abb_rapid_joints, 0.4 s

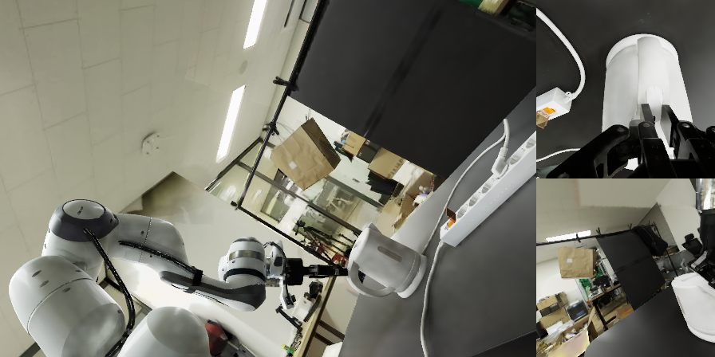R joints 43 13 -17 -134 -58 156 105, 523 219 183, 45 -22 -87, 44 90 0, 16. Camera -61 -564 337, 69 71 17, 46 -24 -85
MoveAbsJ [43.3,12.9,-16.9,-134.4,-57.6,155.7,104.6], vmax, fine, tool0;
g_MoveTo 15.5;

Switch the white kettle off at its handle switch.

MoveAbsJ [43.3,12.9,-17.0,-134.5,-57.6,155.9,104.7], vmax, fine, tool0;
g_MoveTo 29.1;
